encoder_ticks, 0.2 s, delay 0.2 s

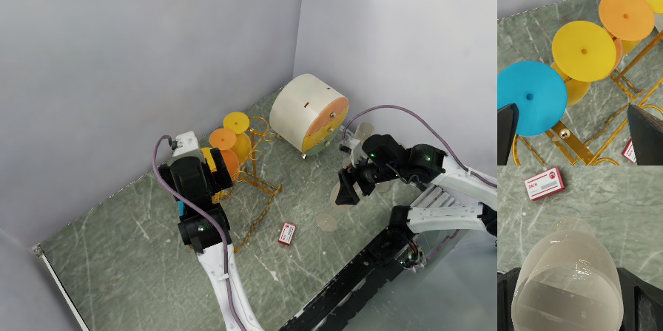R joints 26 45 54 -57 -3 22, 171 -195 217, 58 35 -74, 19 -94 -29, 70. L joints -20 86 103 -41 11 -7, 388 133 395, 78 -48 -40, -44 -88 20, 86. Camera -65 369 1153, 43 -37 -82, -65 -76 0
2347,2555,2662,1396,2011,2293,70,1825,3030,3215,1583,2177,1968,86

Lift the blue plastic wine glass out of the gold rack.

2532,2552,2603,1339,2230,2361,55,1883,3082,3287,1474,2253,2179,87
